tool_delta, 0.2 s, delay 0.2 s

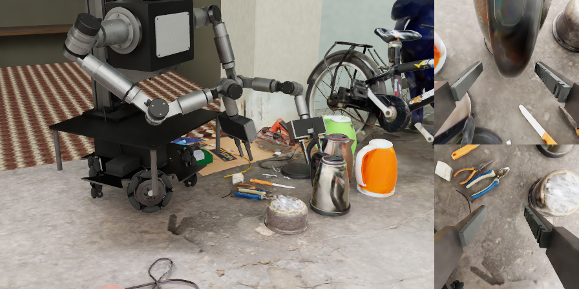R 110 684 1749, 28 94 20, 60 -1 -80, 46. L 403 758 1895, 21 86 -47, -91 0 -41, 66. Base. Camera 919, 0 34 94, 100 0 0

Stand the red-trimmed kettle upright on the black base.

R500500500500500500501 L499499476500500500501 B500500500
